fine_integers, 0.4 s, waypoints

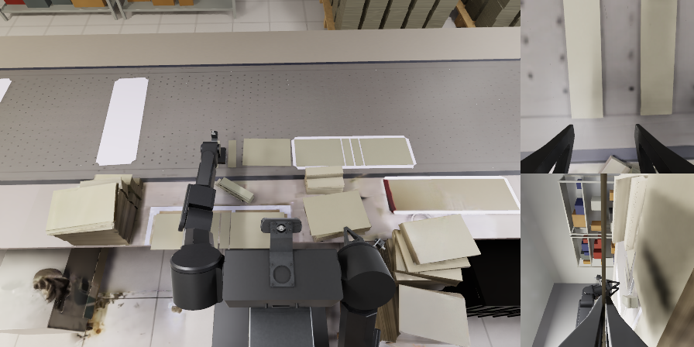R 246 -277 128, 94 35 0, 0 0 -100, 2. L 605 248 60, 29 -1 -96, -1 -100 1, 52. Camera -159 43 1249, 50 0 -86, 0 -100 -1
24573,-27661,12765,-13517,9476,-9430,191,60545,24784,5986,31025,-102,4529,5201

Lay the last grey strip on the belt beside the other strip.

24564,-27661,12755,-13507,9464,-9433,0,60716,25486,8235,30580,-15,7136,5271
